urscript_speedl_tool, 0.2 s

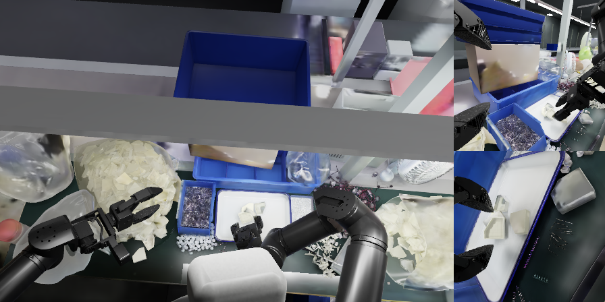R 90 1216 298, 4 82 57, -93 23 -28, 60. L -189 985 317, 78 32 53, -23 94 -23, 92. Camera 1265, 1 90 44, 100 -1 0

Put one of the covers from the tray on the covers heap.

speedl(in_tool([0.001, -0.002, 0.033, 0.00, 0.00, -0.01]), a=5) # right
rq_move(86) # right
speedl(in_tool([0.000, 0.000, 0.000, 0.00, 0.00, 0.00]), a=5) # left
rq_move(0) # left
